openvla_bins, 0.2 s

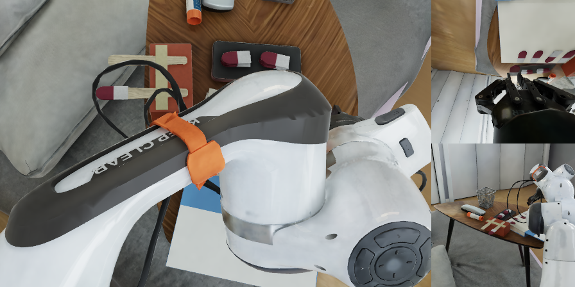R 170 -49 607, 11 -40 91, -97 -23 2, 25. Camera 629, 3 -27 -96

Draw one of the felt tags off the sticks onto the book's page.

129 130 133 128 128 126 0
